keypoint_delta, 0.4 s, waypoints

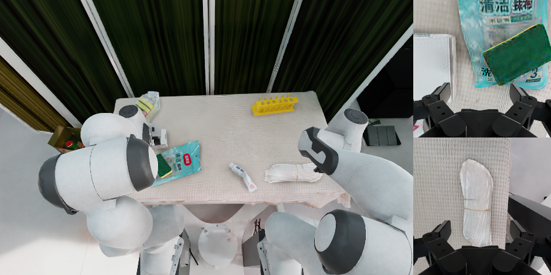R 443 912 403, 0 100 0, 1 0 -100, 85. L -285 1004 496, 0 100 1, 15 1 -99, 85. Camera 1098, -1 87 49, 100 1 0

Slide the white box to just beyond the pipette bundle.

R500500500500500505500500496 L462508551556500519444502477
